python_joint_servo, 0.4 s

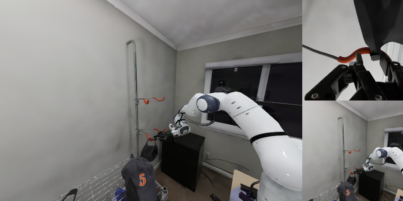R joints -17 46 -7 -101 98 104 -150, 708 -57 127, 59 78 -22, -81 59 -9, 34. Camera 139 564 633, 70 -70 -16, -71 -71 0
arm.servo_j([-0.304, 0.806, -0.124, -1.758, 1.708, 1.821, -2.610])
arm.gripper.move(0.034)

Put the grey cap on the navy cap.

arm.servo_j([-0.279, 0.830, -0.118, -1.728, 1.725, 1.870, -2.604])
